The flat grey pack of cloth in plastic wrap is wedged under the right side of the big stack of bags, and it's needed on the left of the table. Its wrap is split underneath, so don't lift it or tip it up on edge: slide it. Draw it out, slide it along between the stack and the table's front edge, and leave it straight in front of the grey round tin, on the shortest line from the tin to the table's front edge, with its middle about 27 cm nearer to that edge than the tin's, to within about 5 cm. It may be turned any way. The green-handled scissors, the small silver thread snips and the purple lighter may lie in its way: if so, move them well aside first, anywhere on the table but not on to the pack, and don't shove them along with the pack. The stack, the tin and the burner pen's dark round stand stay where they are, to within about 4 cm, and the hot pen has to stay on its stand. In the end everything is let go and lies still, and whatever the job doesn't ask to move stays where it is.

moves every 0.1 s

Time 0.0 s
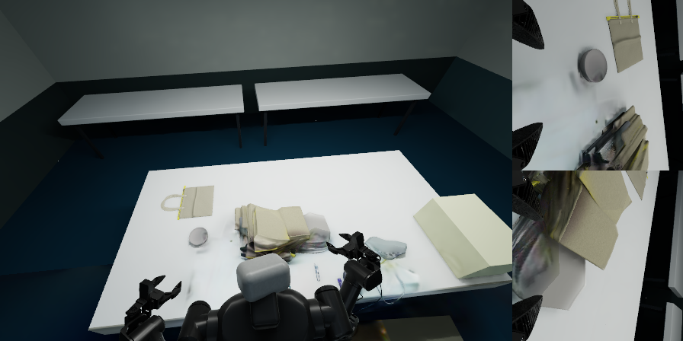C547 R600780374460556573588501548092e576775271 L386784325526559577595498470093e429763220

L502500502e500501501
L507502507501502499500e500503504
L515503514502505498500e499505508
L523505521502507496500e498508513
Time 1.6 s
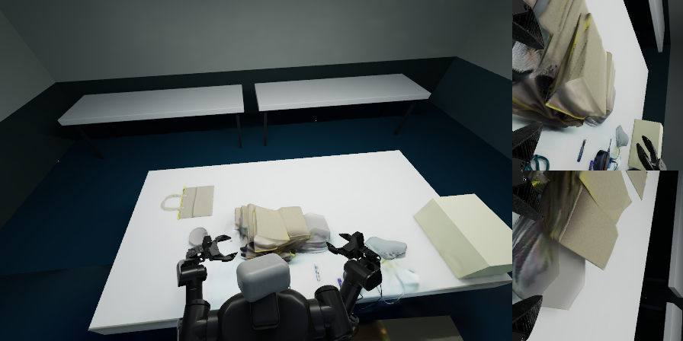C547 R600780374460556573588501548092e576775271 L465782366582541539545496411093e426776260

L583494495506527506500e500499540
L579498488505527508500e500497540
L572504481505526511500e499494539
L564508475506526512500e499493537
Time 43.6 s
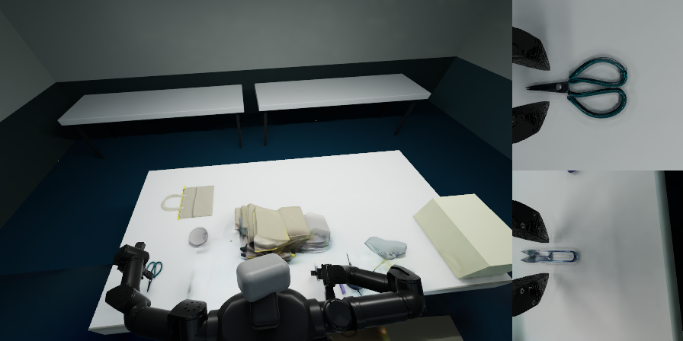C547 R585834341501596529400500501040e632709287 L327825333500600495600500501042e376727285

R502501499
R501501499
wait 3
R500502500500500500490
R500504500500500500490
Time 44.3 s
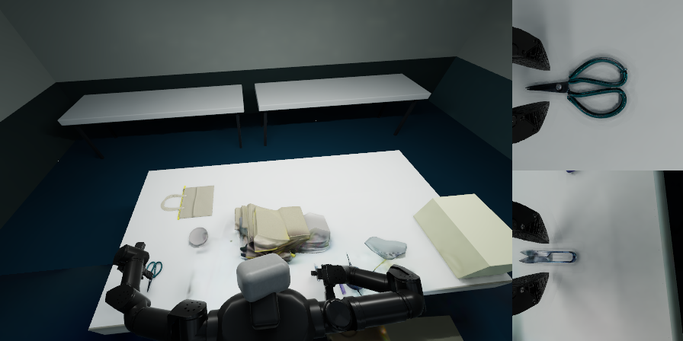C547 R585835341501596529400500502036e632709287 L327825333500600495600500501042e376727285

R501504499500500500492
R501502499500500500466
R500501500500500500468
R500500500500500500478
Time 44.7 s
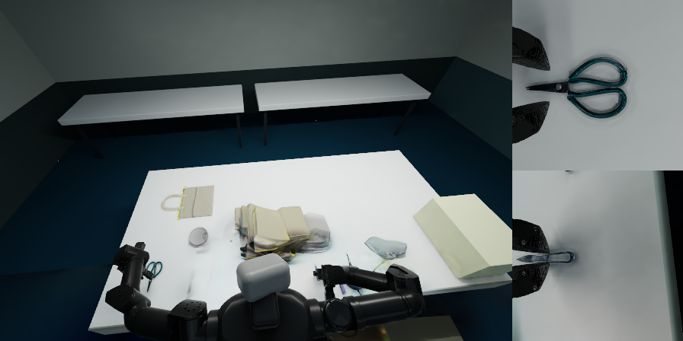C547 R585836341501596529400500502011e632710288 L327825333500600495600500501042e376727285

R500500500500500500490
R500500500500500500490
R500500500500500500490
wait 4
R500494500
R500488500
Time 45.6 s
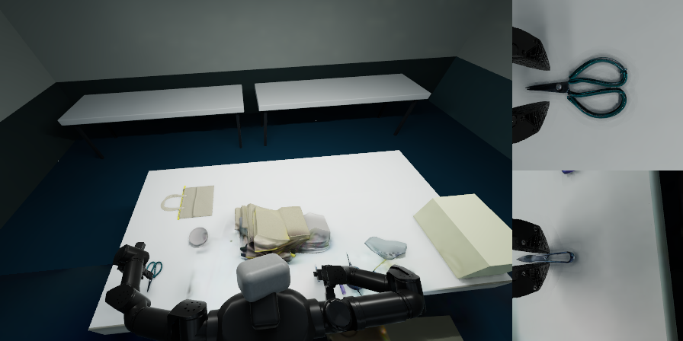C547 R586835339501596528400501501011e632710286 L327825333500600495600500501042e376727285

R499484503
R499487505
R499487505
R499485504
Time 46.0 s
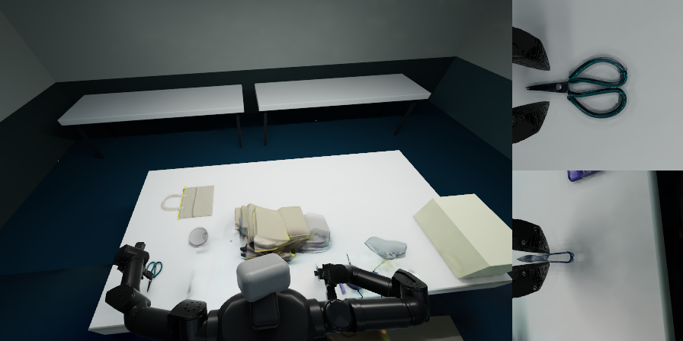C547 R586830339501596528400501501011e633709281 L327825333500600495600500501042e376727285

R498483505
R499483505
R499482505
R499482504
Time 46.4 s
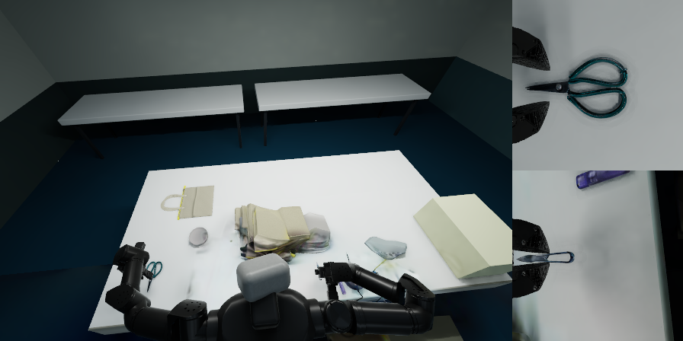C547 R586825339501596527400500501011e633709276 L327825333500600495600500501042e376727285

R499488504
R499488504
R499485503
R499484505
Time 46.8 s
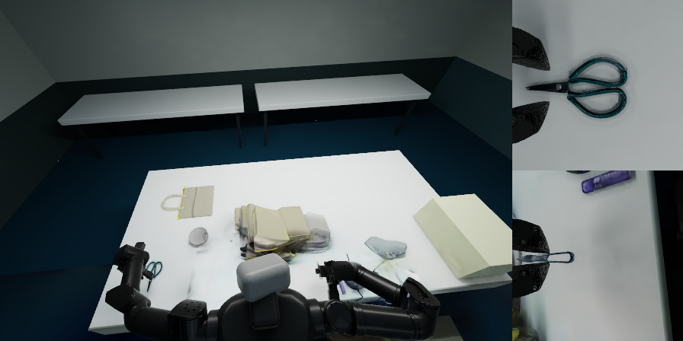C547 R586819339501596528400500501011e633709272 L327825333500600495600500501042e376727285

R499490505
R500496504
R500498502
R500498502
R499498503
R499498503
R499498502
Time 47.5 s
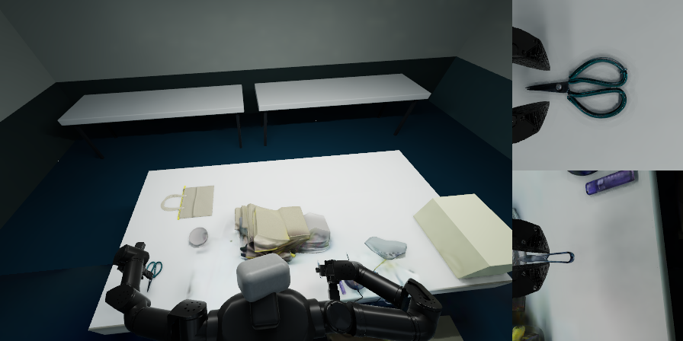C547 R586818340501596528400500502011e633709271 L327825333500600495600500501042e376727285

hold
hold
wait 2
R505500502500501499490e500499501
R517501509500503497490e500498504
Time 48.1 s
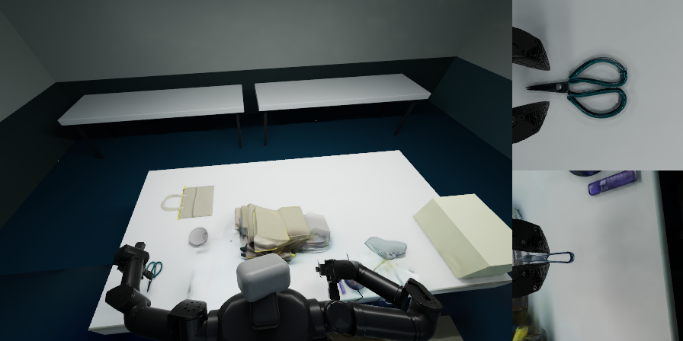C547 R587817342502596529400501503011e633709272 L327825333500600495600500501042e376727285

R535502518500507495490e501495510
R550501528500511492490e500493516
R561498536500514491490e500494522
R565494543501516491490e499494525
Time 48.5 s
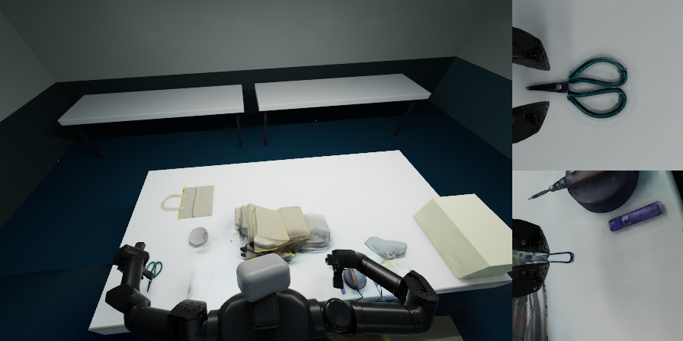C547 R607817354516595528403511520011e633707279 L327825333500600495600500501042e376727285

R568490549503518491490e497496528
R564487551504520492490e496499530
R559486550504522495490e494503531
R551486548505523498490e493507530
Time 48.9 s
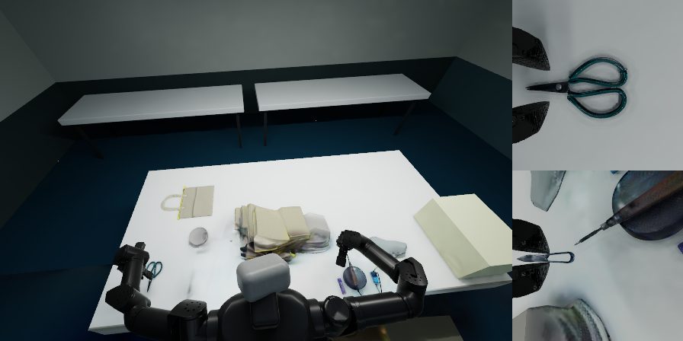C547 R632811376533591525414517549011e631707291 L327825333500600495600500501042e376727285

R545488544505524500490e491512528
R536495535505525504490e490516526
R530502526504525506490e490518522
R525507516502524507490e490519519
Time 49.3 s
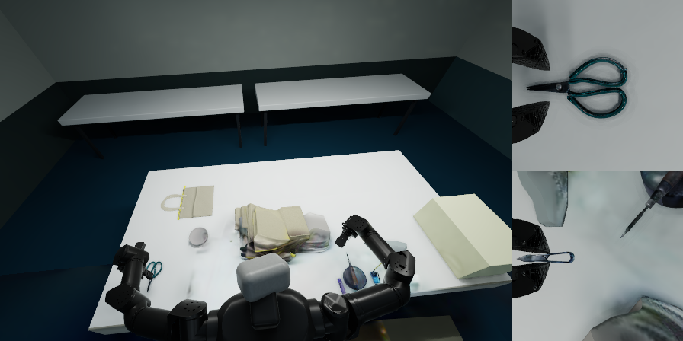C547 R646808390535592519436508577011e627713301 L327825333500600495600500501042e376727285

R519511509502523509490e490519515
R515514502502520509490e491518511
R512515497501517507490e493515508
R507514495500513506490e494512506
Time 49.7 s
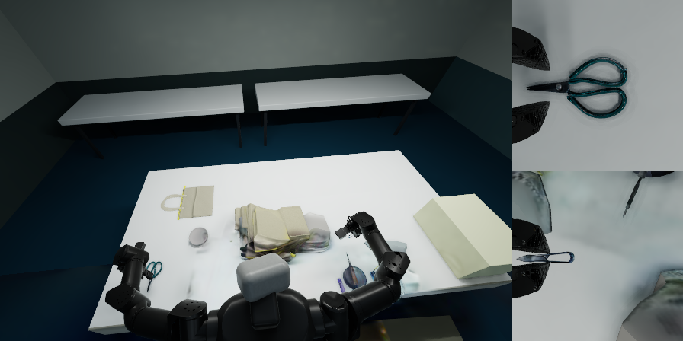C547 R651813392528595513459500591011e624719305 L327825333500600495600500501042e376727285

R504510496499507504490e496508504
R502505497499503501490e498504502
R500502498
R499502499
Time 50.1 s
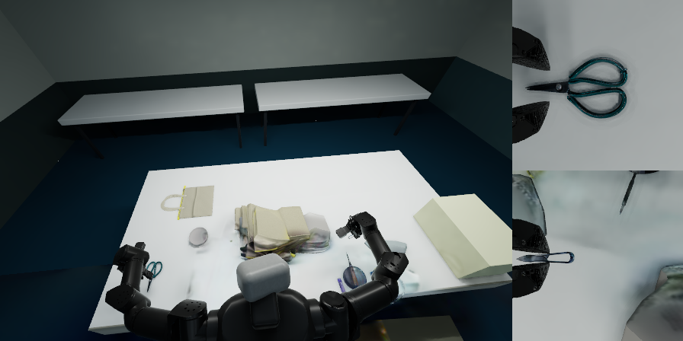C547 R652814391527596511463500593011e623721306 L327825333500600495600500501042e376727285

R500502499
R500502499
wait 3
R501506499
R501512500
R500514499
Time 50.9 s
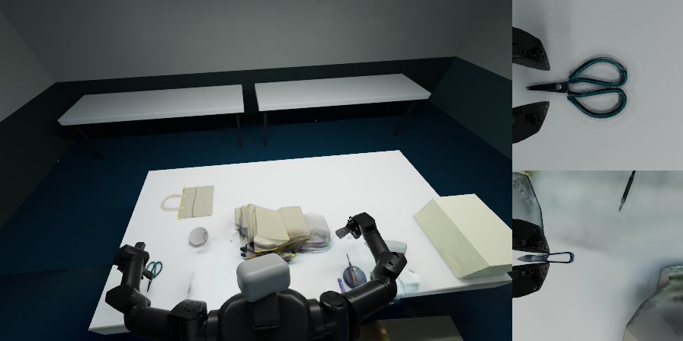C547 R652816391527596511463500593011e622722307 L327825333500600495600500501042e376727285

R499514499
R500515499
R500516499
R500516498
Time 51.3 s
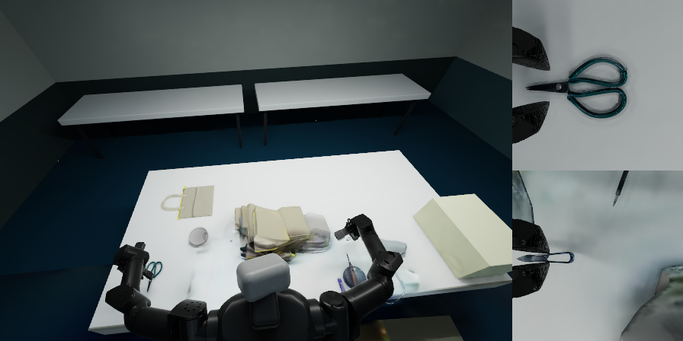C547 R652823391527596511463500593011e620724309 L327825333500600495600500501042e376727285

R500515498
R500512498
R500512499
R501514499
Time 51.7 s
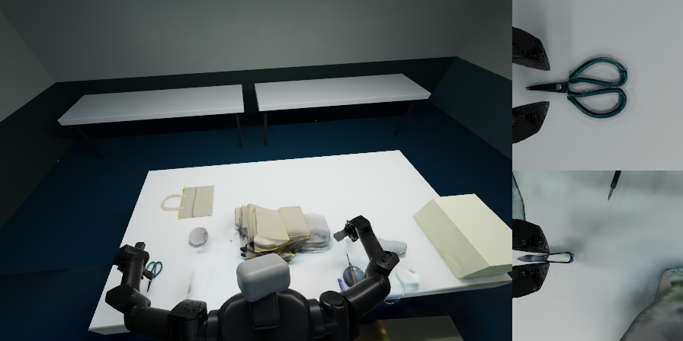C547 R652827391527596511463500593011e619727310 L327825333500600495600500501042e376727285

R500516499
R500511499
R500508499
R501508499
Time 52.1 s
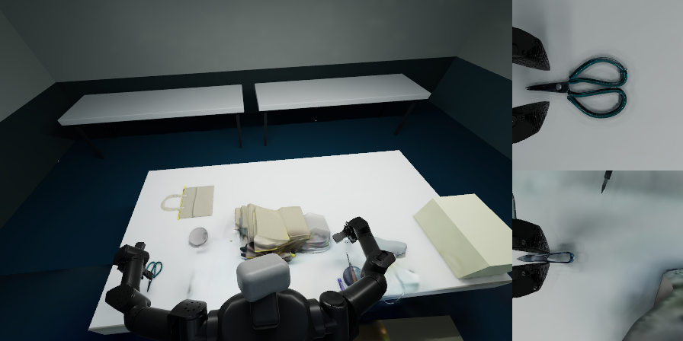C547 R652832391527596511463500593011e616729312 L327825333500600495600500501042e376727285

R500510499
R500510499
R500506499500500500527
R501502499500500500527
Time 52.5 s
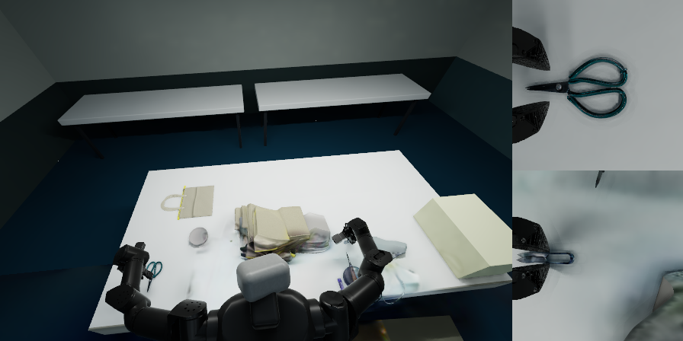C547 R652835391527596511463500593022e615730314 L327825333500600495600500501042e376727285

R501501499500500500523
R501500500500500500509
hold
hold
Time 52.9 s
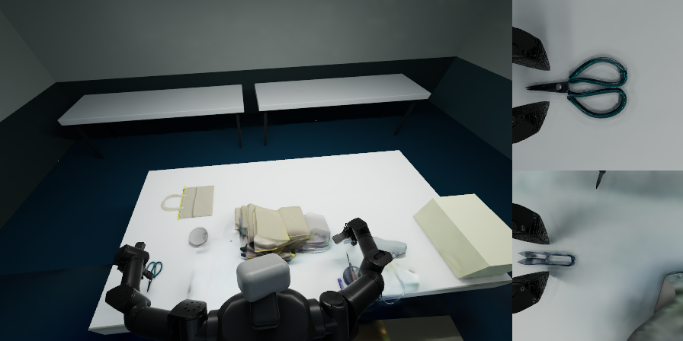C547 R652835391527596511463500593036e615730313 L327825333500600495600500501042e376727285

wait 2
R499494500
R500488500
R501490500
R502490500
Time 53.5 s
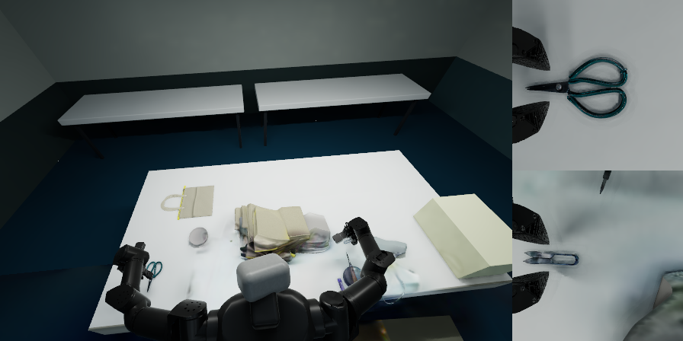C547 R651832391526596511463500593036e617729312 L327825333500600495600500501042e376727285

R500487500
R502484500
R501486501
R501486501
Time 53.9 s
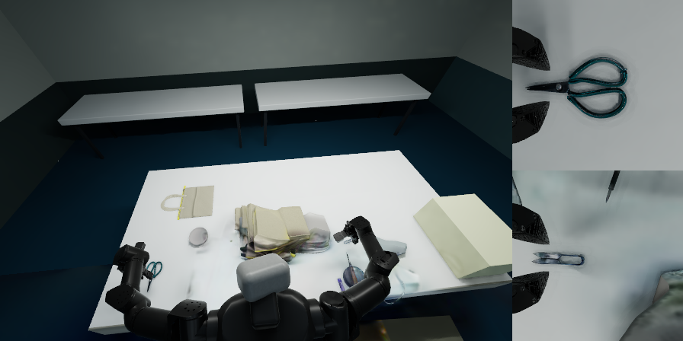C547 R651827390526596510463500593036e619726310 L327825333500600495600500501042e376727285

R501486501
R501490501
R501495501
R501498501
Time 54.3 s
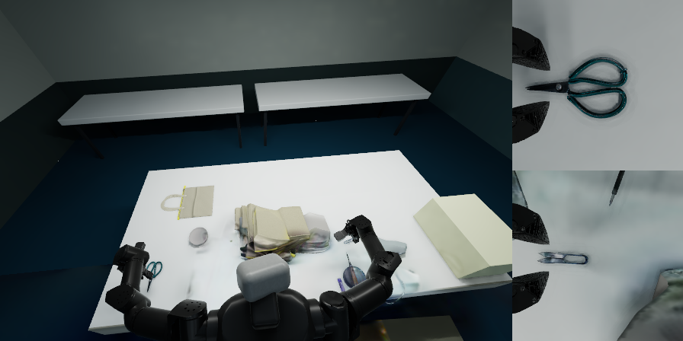C547 R651825391526596511463500593036e620725309 L327825333500600495600500501042e376727285

R501498500
hold
hold
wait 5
R504499500500499499500e501499500
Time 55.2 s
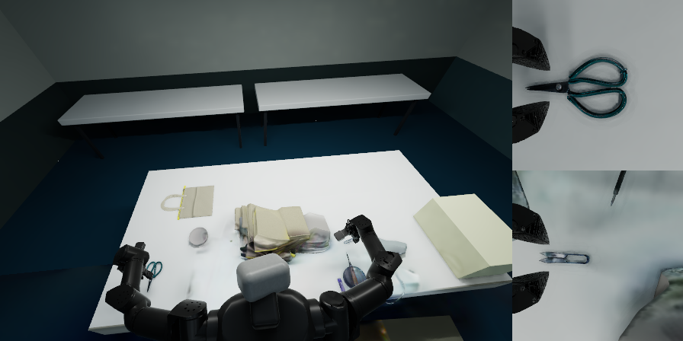C547 R652824391527596511463500593036e621724308 L327825333500600495600500501042e376727285

R513493500501496495500e504495496
R525485499503492491500e510488489
R534478497503488488500e514482483
R540473492503485485500e516478477
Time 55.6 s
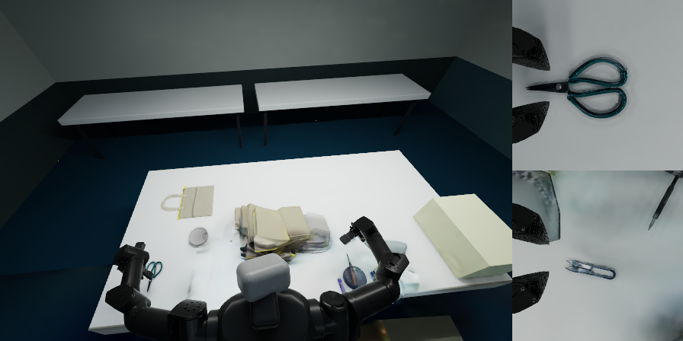C547 R663817390538590519451502587036e625719303 L327825333500600495600500501042e376727285

R539470487502481484500e518473470
R536471478501478484500e518470463
R529475468499477486500e516468457
R520481456497476488500e513468451
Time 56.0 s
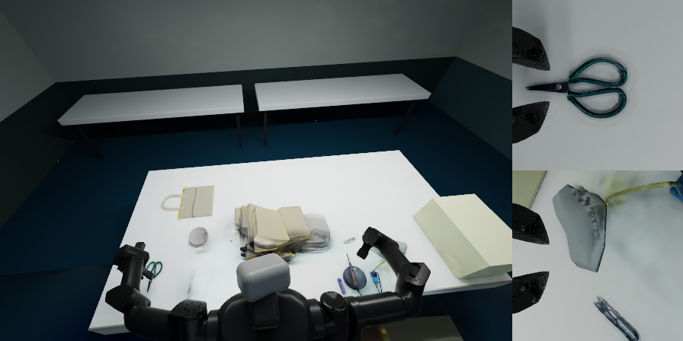C547 R678805381548580535427515567036e631707287 L327825333500600495600500501042e376727285

R507489447495475491500e508468446
R493497436493475494500e503469443
R478505428492476498500e497472440
R463511424492477503500e491476439
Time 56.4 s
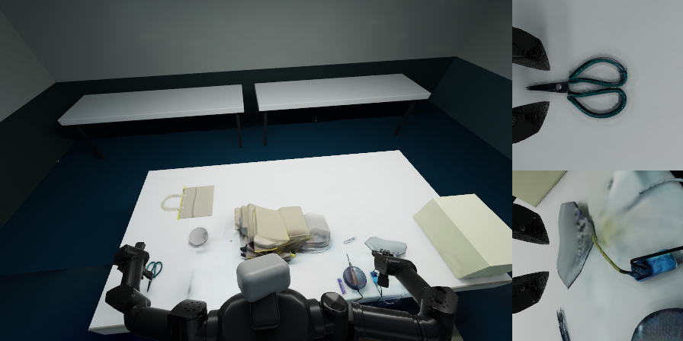C547 R674804355539580545409525534036e632695264 L327825333500600495600500501042e376727285

R448515423492479507500e486480439
R437515426493481509500e481484442
R428514434495483510500e477488446
R425511442497485511500e475491450
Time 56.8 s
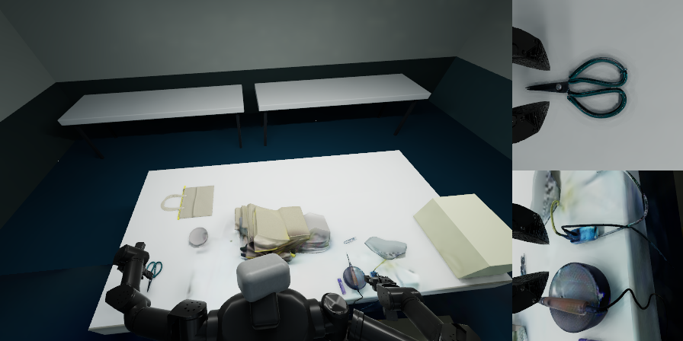C547 R648809325516588545401516505036e625688241 L327825333500600495600500501042e376727285

R425507453499487512500e474494457
R432502465500490511500e476497464
R442500476500492509500e479499471
R457498485501494506500e484501480
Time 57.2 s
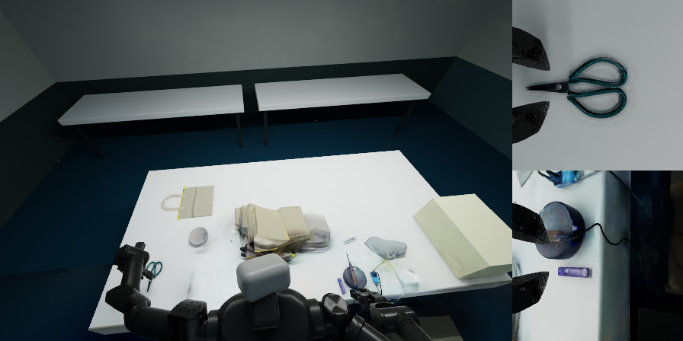C547 R623810311498589546401503490036e617686227 L327825333500600495600500501042e376727285

R474499492501497504500e490501488
R489500496e496501495
R497500499
hold
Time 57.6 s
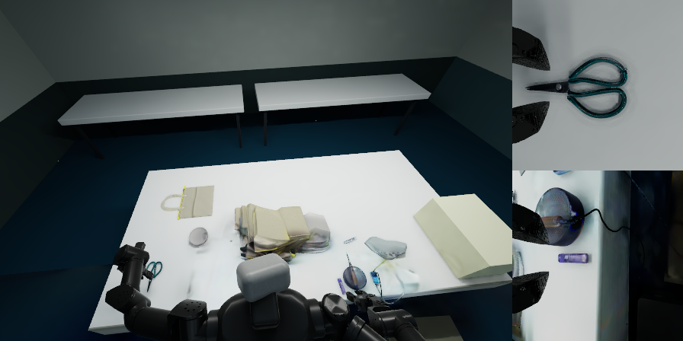C547 R619809310495588546401500489036e615687224 L327825333500600495600500501042e376727285

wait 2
R499507501
R499512503
R500514504
R500514504
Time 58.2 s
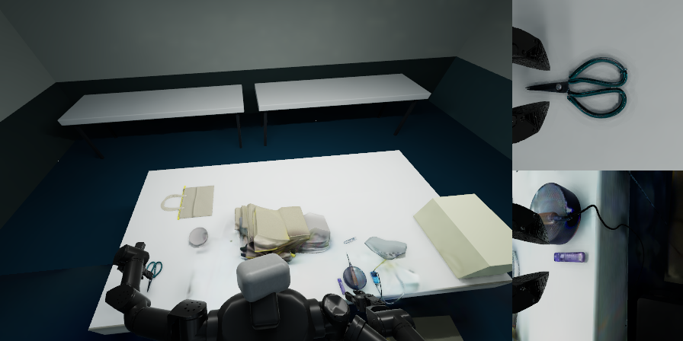C547 R618813311495588546401500488036e616689225 L327825333500600495600500501042e376727285

R500515503
R500515504
R500515504
R500514504
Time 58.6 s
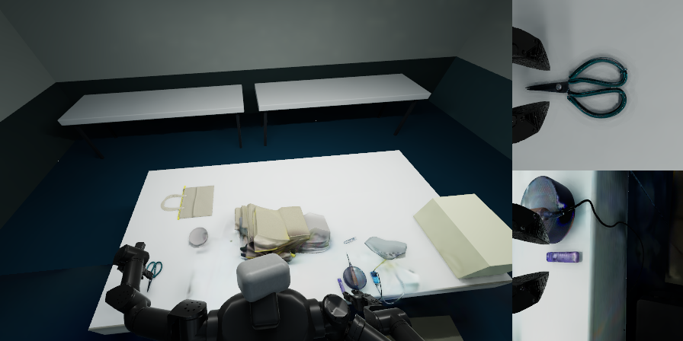C547 R618819312495588546401500488036e619694228 L327825333500600495600500501042e376727285

R500514503
R501509502
R501510502
R501513503
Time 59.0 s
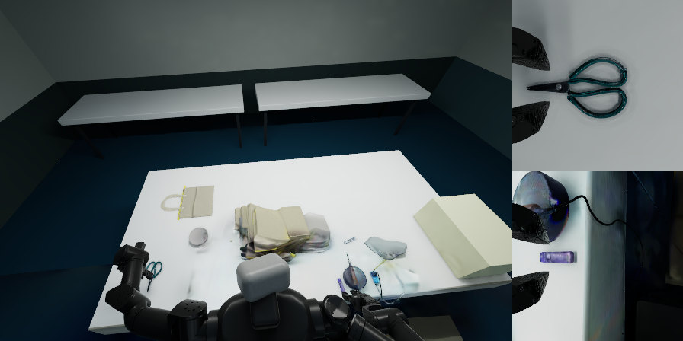C547 R618823313495588546401500489036e621697230 L327825333500600495600500501042e376727285

R500515504
R500515504
R500513503500501500500
R501512503
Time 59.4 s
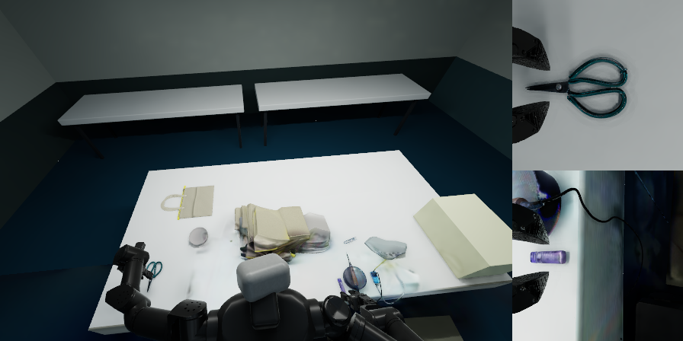C547 R618829314495589546401500489036e623702233 L327825333500600495600500501042e376727285

R500513504
R500512505
R500511504
R501510505
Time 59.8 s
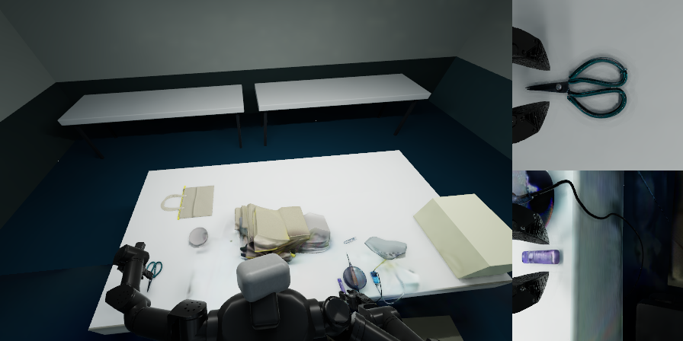C547 R618834316495588546401500489036e624705236 L327825333500600495600500501042e376727285

R501509505
R500505504500500500473
R500502501500500500473
R501501500500500500479
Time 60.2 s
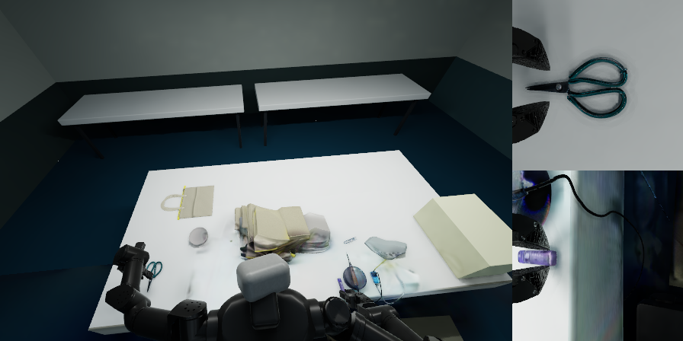C547 R618836317495588546401499489020e625707237 L327825333500600495600500501042e376727285

R502501500500500499489
R502501500500500499489
R501501500500500500489
R500494500
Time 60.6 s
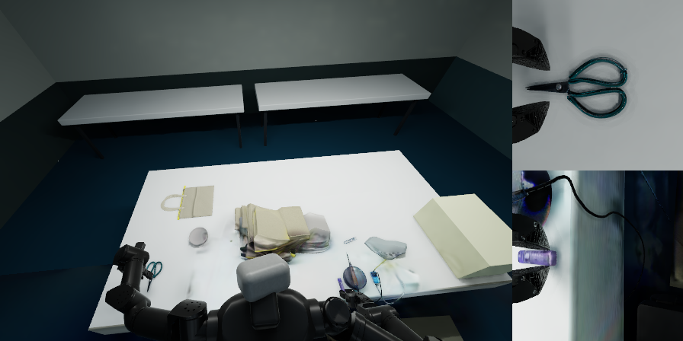C547 R618836317495588547401500489020e625707237 L327825333500600495600500501042e376727285

R501488500
R500484501
R500488500
R500488500
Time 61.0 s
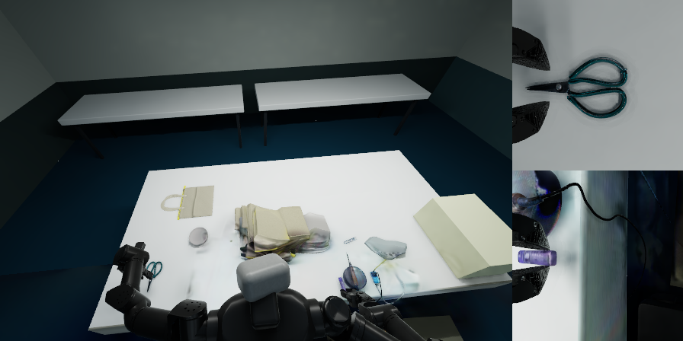C547 R618831317495588546401500489020e624704235 L327825333500600495600500501042e376727285

R500486500
R500484500
R500484500
R501484500
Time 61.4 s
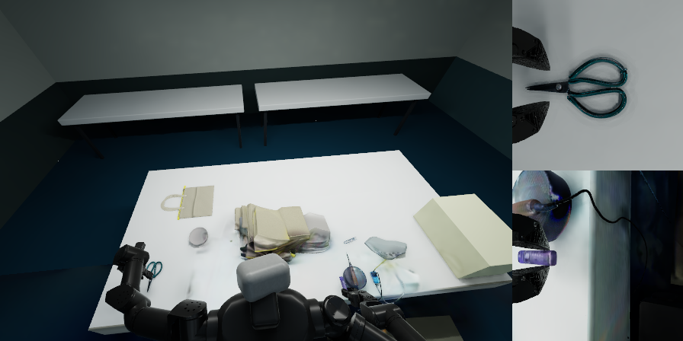C547 R618825317495589546401500489020e623700233 L327825333500600495600500501042e376727285

R501484501
R500484500
R500489500
R500490500
